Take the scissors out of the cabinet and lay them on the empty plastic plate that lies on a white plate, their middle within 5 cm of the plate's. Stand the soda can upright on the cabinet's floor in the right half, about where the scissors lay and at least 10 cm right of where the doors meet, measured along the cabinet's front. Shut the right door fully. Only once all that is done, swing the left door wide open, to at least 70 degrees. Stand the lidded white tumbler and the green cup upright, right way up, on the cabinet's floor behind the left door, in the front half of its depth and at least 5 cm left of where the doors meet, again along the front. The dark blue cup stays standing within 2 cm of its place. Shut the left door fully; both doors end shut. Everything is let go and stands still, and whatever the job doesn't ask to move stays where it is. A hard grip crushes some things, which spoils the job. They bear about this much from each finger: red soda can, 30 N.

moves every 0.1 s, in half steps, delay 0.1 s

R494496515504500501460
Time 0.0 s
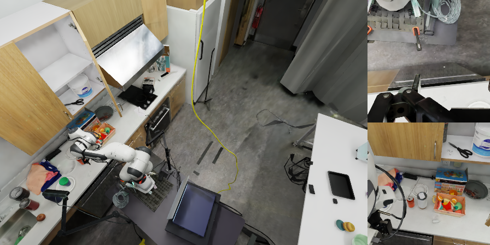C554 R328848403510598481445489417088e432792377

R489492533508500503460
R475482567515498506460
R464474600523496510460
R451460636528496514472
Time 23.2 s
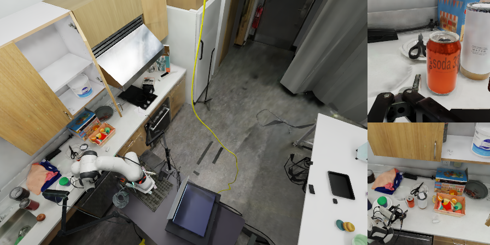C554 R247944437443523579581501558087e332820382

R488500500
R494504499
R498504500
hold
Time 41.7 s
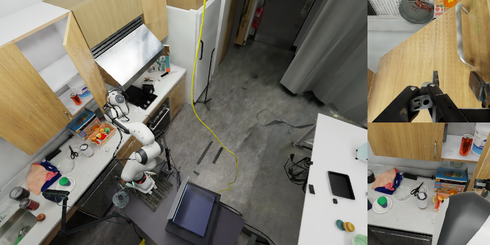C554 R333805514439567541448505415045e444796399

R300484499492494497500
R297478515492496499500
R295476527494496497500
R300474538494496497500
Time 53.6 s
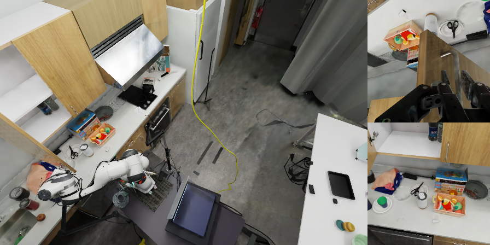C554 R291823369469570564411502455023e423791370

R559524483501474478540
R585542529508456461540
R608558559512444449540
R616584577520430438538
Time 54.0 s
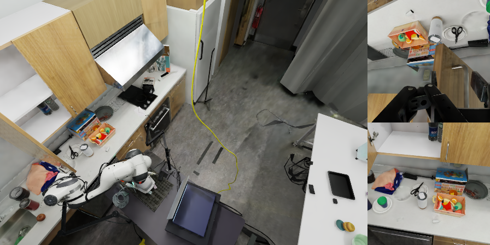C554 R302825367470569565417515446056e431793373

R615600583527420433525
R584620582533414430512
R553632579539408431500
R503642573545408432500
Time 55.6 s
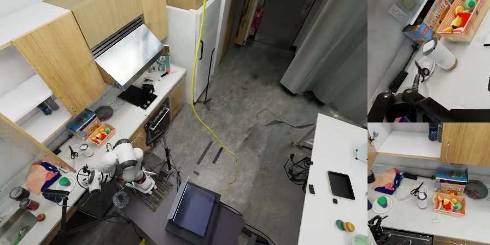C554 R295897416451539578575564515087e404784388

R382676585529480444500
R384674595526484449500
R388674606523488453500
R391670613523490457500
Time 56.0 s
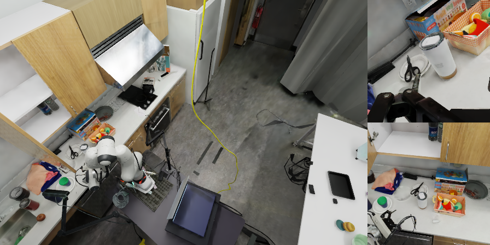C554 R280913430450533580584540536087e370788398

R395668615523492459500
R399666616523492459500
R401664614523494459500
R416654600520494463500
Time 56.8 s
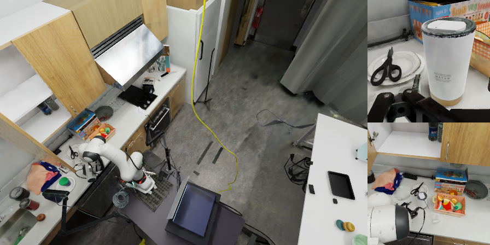C554 R253940461451525584587506549087e336815414

R496570512498500486500
R505562505496500487500
R508558501496500489500
R510558502496500489500
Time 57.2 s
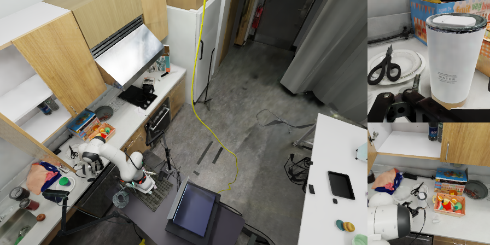C554 R251942463451524584587503550087e333819415

R512560502496500489500
R510556502496500489500
R506546503495500493500
R501528504497500495500
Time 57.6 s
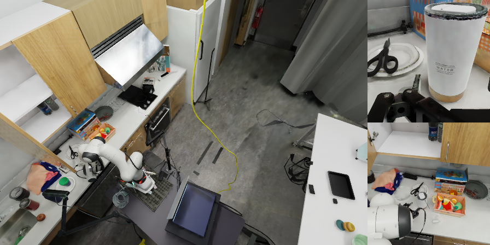C554 R252947463452526584587500550087e332821416

R497512504
R498498500
R498492498
R501490494
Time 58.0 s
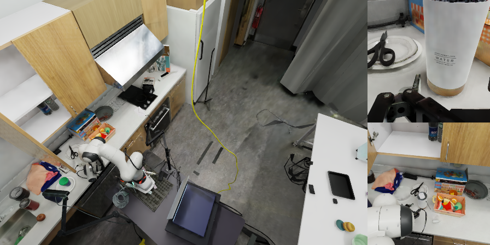C554 R252951464453528584587499549087e331823417

R503490494
R503490496
R504490499
R506490499
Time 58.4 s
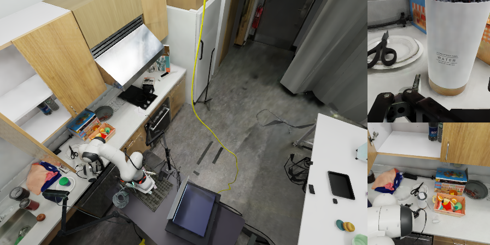C554 R251951463452528583587500550087e331823417

R506490501
R506492499
R506494499
R508496499
R506498499
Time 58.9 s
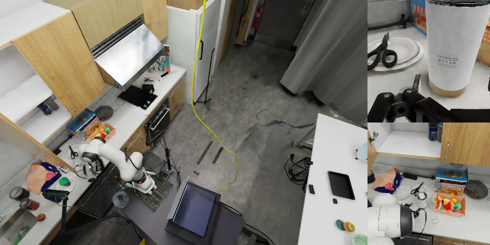C554 R251950463452528583587500550087e331823417

R506500499
hold
hold
hold
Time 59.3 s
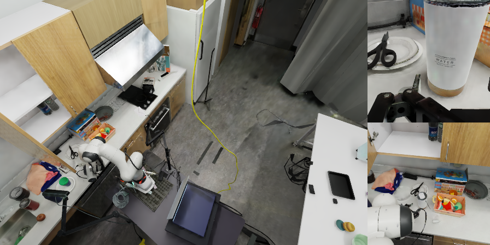C554 R252949463452528583587499550087e332822417

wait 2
R491506517
R487510534
R476516553
R465524567
R459530569
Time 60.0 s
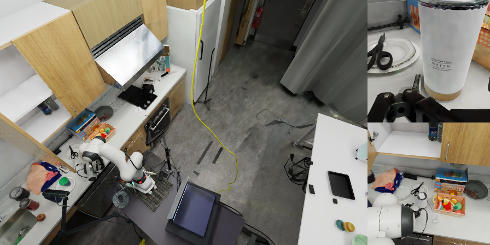C554 R252949467453528584587500549087e332822418

R456538564
R455544556
R452548551
R457544542
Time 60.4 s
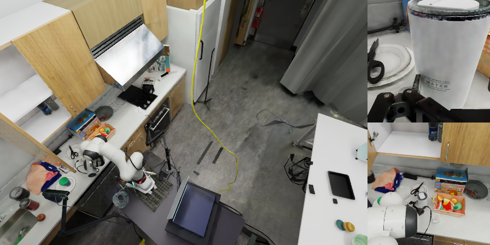C554 R249950476453528584587501549087e332824422

R462542535
R470536526
R475532516
R480528511
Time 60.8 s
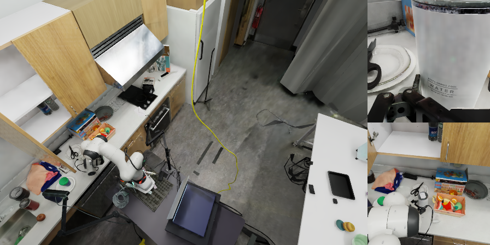C554 R246952480453528584587501549087e331827423

R483526507
R483526507
R485524506
R487518504
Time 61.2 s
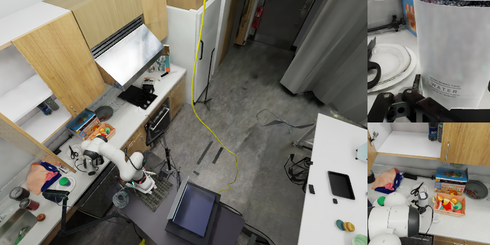C554 R245953481453528583587500549087e330829424

R492510501
R494502499
R498494498
R501492496
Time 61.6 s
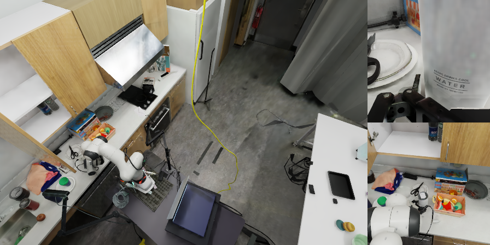C554 R243956481453528583587500549087e329832424

R501492496
R503492496
R503492496
R502492498
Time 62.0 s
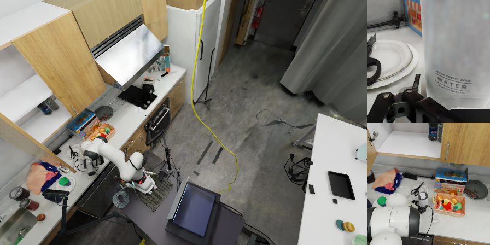C554 R243956481452528583587500550087e329832424

R504492499
R504492499
R504492499
R504494499498502500460
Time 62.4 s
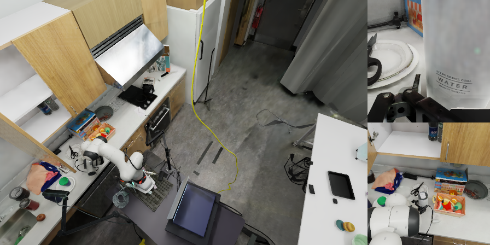C554 R243956481452528583587499550087e329832424

R504494499498502500460
R506496499498502500460
R506496499500502500460
R506496499500502500460
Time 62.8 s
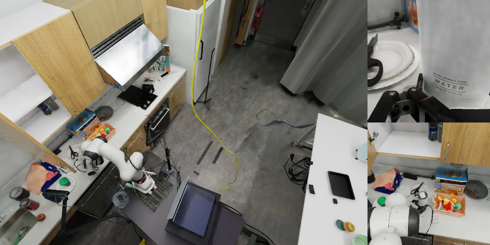C554 R242956481452528583587500550080e329832424

R506496501500502500460
R507484497
R507472495
R510446489
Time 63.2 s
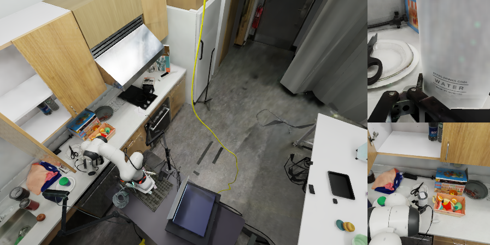C554 R243955481452529583587499550080e329830424

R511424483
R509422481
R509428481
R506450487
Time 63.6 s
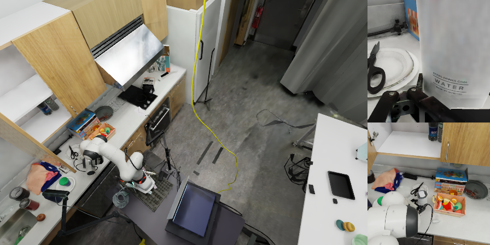C554 R244948479452528583587500550080e332825422

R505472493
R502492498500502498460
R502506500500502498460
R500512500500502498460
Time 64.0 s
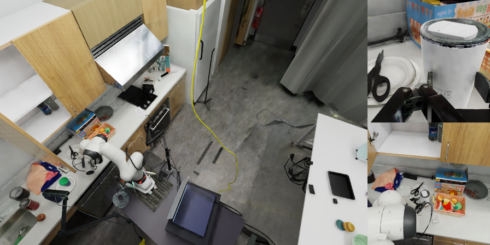C554 R245941478452528583587501550055e334819421

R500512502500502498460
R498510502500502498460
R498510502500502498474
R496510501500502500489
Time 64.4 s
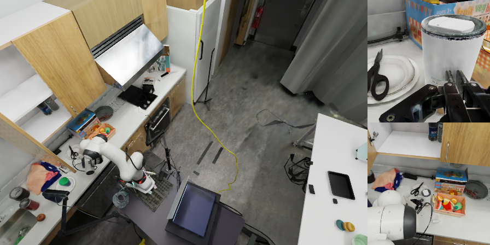C554 R246942477452528583587500550007e335819421

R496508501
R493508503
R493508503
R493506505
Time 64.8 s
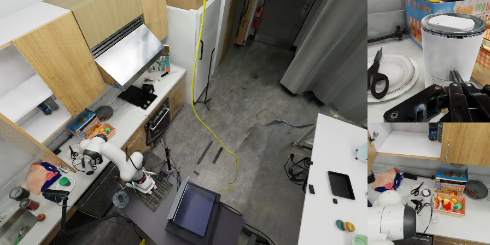C554 R246942477453528583587500550000e334820421

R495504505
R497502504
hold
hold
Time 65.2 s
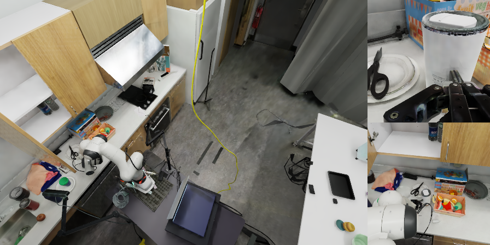C554 R245943478453528584587500549000e334821421

hold
hold
R503502494500500500540
R506506489500500500540
R508514487502500500540
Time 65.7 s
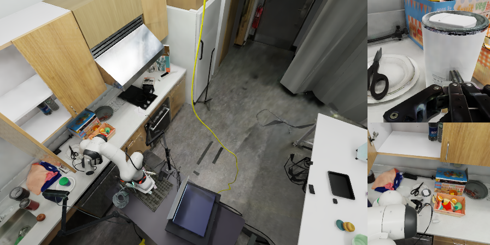C554 R245943478453528584587500549007e334821421

R510522487502502500540
R510530489504502501540
R507532491504502503540
R503532492504502503536
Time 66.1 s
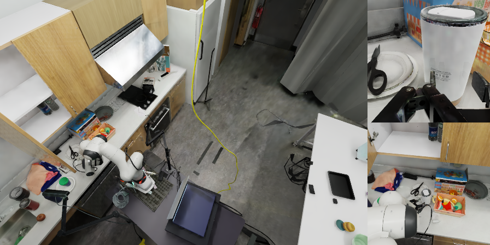C554 R246946477454527584588499548059e333823421

R499530494503504505522
R495520493501502506509
R493510491
R493504491
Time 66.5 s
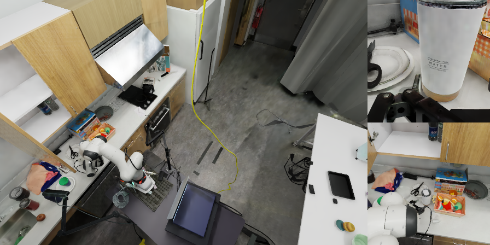C554 R247950477456526586588498547088e331826422

R495498491
R498496490
R498498490
R497498491
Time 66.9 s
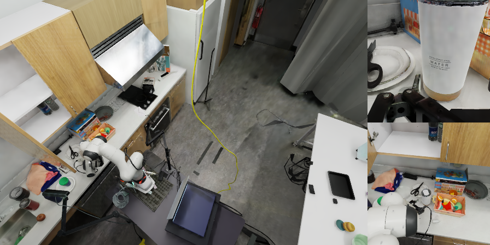C554 R247950477455526586589499547088e330827422

R501498494
hold
R504500503
R506500503
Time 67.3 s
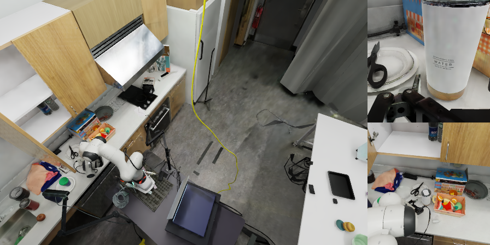C554 R246950476454525585588501547088e330827420

R504500503
R504500501
hold
hold
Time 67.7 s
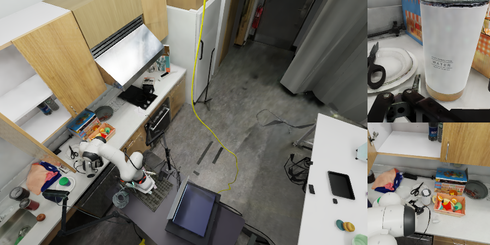C554 R246950476455525585588500547088e330827420

hold
R494504511
R486506524
R477510541
R468516552
R461522555
R458524552
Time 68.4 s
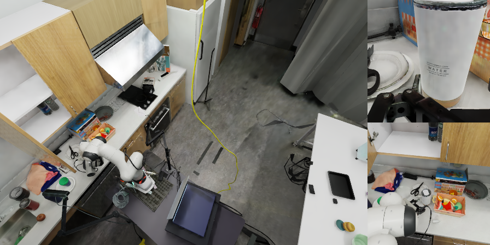C554 R246950480456524586589500545088e329828421

R456526550
R456524548499494496500
R456524548499494496500
R456522548501494496500
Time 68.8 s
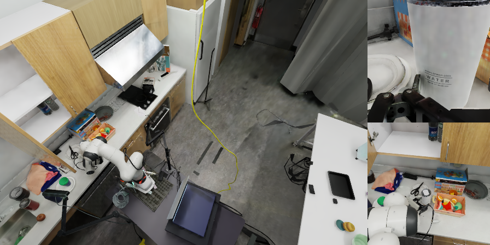C554 R243952487457524587590502544088e328832423

R461520543501492496500
R464518537501492494500
R472516526499492494500
R475512518499494494500
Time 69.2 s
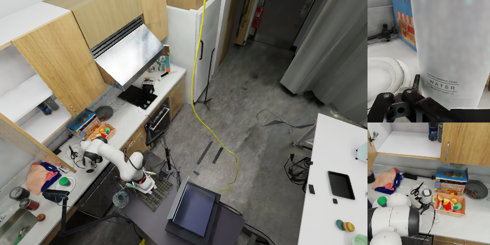C554 R240954491457524587590502544088e328835425

R478508513499492496500
R480506511501492496500
R480506509501492496500
R480506509501494496500
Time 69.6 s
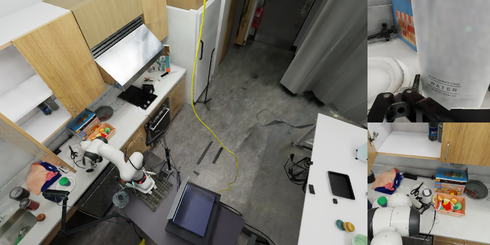C554 R239954492457524587590502544088e327836425

R484506510499494496500
R489506508
R493504503
hold
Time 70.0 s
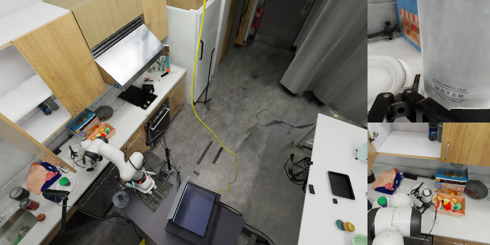C554 R237955494455525585588500547088e328837427

R499500494
R499500494
hold
hold
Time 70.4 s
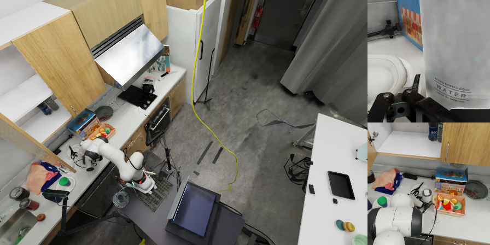C554 R237955493454526585588500547088e328837427

hold
R502498500502502500460
R502498500502502500460
R502496500502502500460
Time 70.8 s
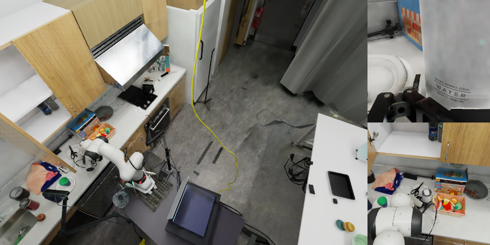C554 R237955493454526585588500547084e328837427

R502496500502502500460
R502496500502502500460
R502496500502502500460
R502496500
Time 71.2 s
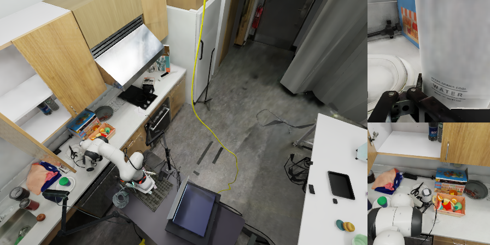C554 R237955493454526585588500547081e328837427

R502496500
R502486500
R500478498
R499458492
R498440488
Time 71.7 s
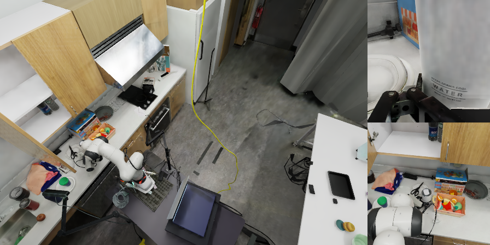C554 R237955493454525585588500547081e328837427

R495418477
R497404469
R503408466
R509418467
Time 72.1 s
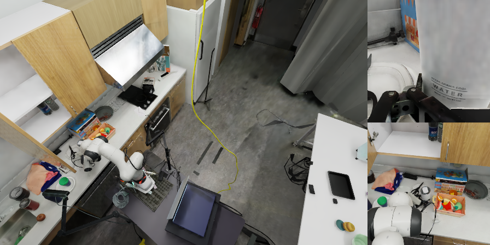C554 R234949491455525586588500547081e329834426

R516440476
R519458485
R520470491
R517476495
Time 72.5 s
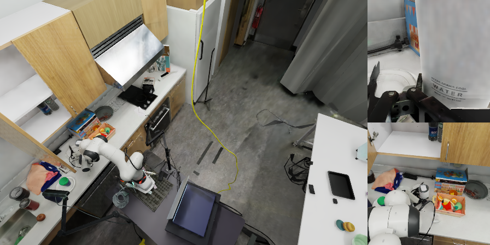C554 R234943488455525586588500547081e330829424

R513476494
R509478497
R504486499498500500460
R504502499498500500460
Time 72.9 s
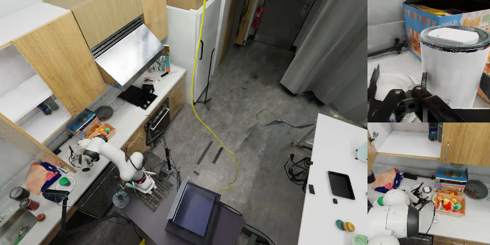C554 R235939488455524586589500546067e332825423

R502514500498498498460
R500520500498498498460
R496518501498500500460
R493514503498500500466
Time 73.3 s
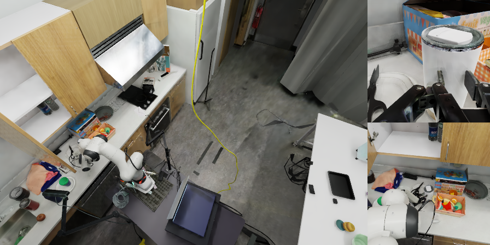C554 R237938487455525586588499547026e332824423

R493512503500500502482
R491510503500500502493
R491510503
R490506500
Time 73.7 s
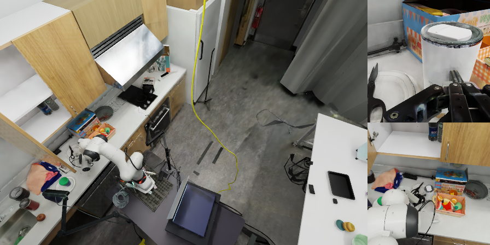C554 R237939487455526586588499547000e332824423

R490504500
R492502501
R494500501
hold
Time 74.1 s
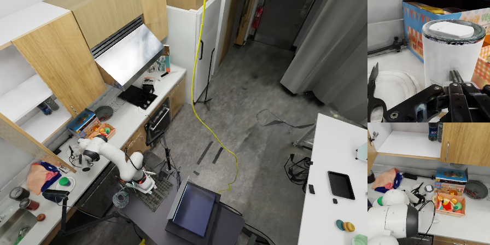C554 R236940488455526586588499547000e332825423

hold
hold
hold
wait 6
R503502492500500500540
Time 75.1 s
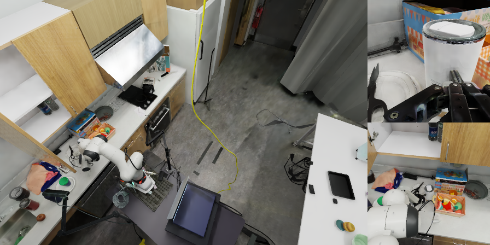C554 R236940488455525586589500546000e331826423

R504506484500500500540
R505514483500500500540
R508522485502502500540
R511530492502504500540
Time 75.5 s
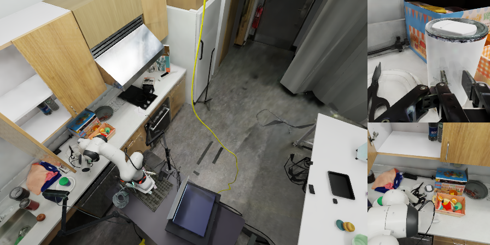C554 R235941486455526585588500547033e331826423

R511534496502506500540
R510536500502506498536
R506534503502508500522
R503534505500508500509
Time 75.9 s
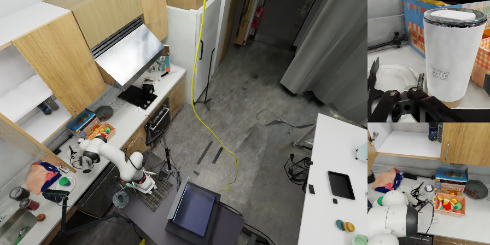C554 R237945486455525586589500546083e330829423

R501534504500508500500
R503526505500508500500
R504516503500508500500
R504510501500508500500
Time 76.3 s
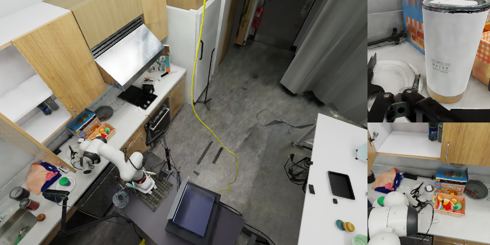C554 R236948486456524586589500545088e328832423

R504504501500506500500
R506504501500506500500
R508504501498506498500
R506504501
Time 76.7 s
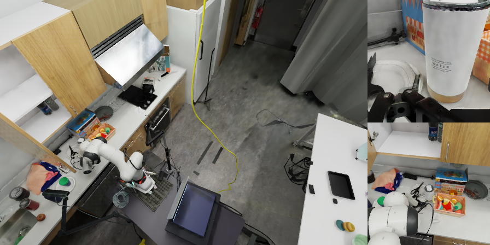C554 R236949486457524587590500544088e328833423

R504504501
hold
hold
hold
